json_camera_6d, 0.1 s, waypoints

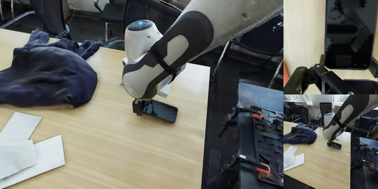R 2 47 707, 2 65 76, -29 73 -62, 76. Camera 578, 0 -66 -75
{"arm": {"position": [0.002, 0.047, 0.707], "rotation": [0.958, 0.202, -0.203, -0.285, 0.730, -0.621], "gripper": 0.076}}

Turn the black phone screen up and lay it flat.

{"arm": {"position": [0.012, 0.050, 0.711], "rotation": [0.952, 0.230, -0.200, -0.305, 0.721, -0.623], "gripper": 0.036}}
